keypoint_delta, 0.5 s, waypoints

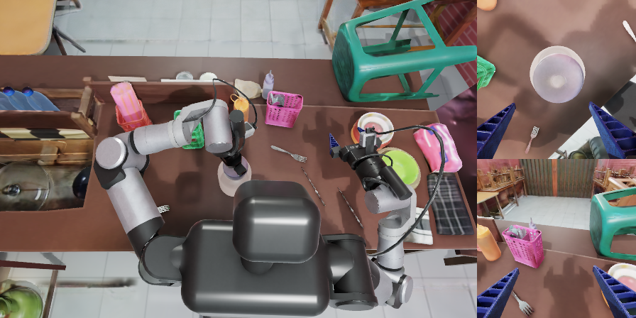R 376 881 446, -22 29 93, 97 0 23, 103. L -27 899 345, 12 99 7, 64 -3 -77, 103. Camera 1144, 1 93 37, 100 -1 0

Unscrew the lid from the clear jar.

L541500514480507493462500477
